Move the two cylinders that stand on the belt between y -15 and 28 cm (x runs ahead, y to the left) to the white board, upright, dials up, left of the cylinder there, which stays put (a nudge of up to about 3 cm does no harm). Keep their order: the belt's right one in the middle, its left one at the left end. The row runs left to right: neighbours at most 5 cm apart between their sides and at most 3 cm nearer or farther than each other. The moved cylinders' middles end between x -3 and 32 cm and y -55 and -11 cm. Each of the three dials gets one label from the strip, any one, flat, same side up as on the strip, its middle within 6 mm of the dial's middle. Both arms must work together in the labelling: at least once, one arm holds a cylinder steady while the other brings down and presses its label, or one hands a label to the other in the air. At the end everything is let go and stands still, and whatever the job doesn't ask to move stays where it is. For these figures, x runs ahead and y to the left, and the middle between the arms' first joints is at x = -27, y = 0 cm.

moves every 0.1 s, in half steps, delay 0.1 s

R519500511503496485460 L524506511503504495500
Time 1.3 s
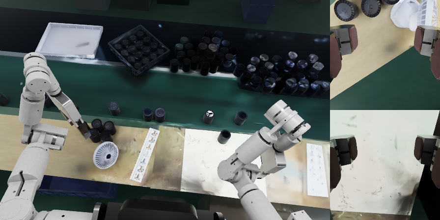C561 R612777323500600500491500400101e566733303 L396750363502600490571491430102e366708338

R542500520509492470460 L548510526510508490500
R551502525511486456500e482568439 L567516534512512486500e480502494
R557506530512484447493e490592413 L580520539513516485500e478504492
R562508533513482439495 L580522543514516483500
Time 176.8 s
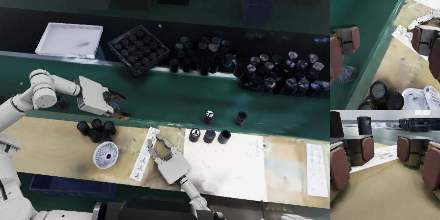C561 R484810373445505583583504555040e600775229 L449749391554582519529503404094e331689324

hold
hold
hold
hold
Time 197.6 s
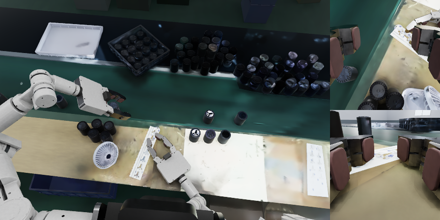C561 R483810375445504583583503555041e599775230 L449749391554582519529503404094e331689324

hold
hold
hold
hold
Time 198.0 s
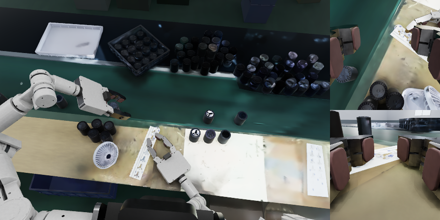C561 R483810375445504583583503555041e599775230 L449749391554582519529503404098e331689324

hold
hold
hold
hold
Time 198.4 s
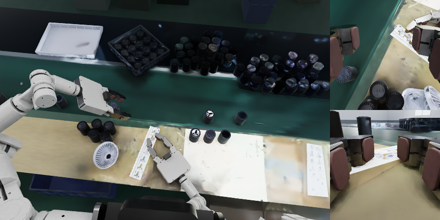C561 R483810375445504583583503555041e599775230 L449749391554582519529503404095e331689324

hold
hold
hold
hold
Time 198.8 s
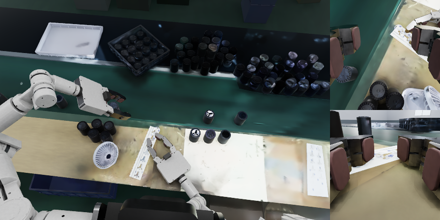C561 R483810375445504583583503555041e599775230 L449749391554582519529503404095e331689324

hold
hold
hold
hold
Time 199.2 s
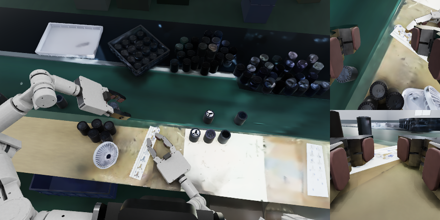C561 R483810375445504583583503555041e599775230 L449749391554582519529503404098e331689324

hold
hold
hold
hold
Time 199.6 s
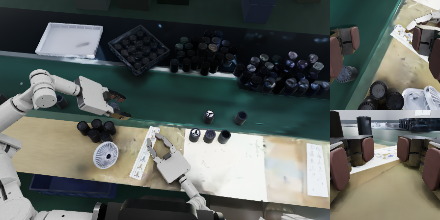C561 R483810375445504583583503555041e599775230 L449749391554582519529503404095e331689324

hold
hold
hold
hold
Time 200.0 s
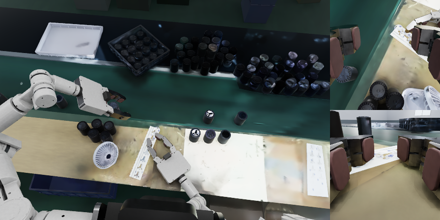C561 R483810375445504583583503555041e599775230 L449749391554582519529503404095e331689324

hold
hold
hold
hold
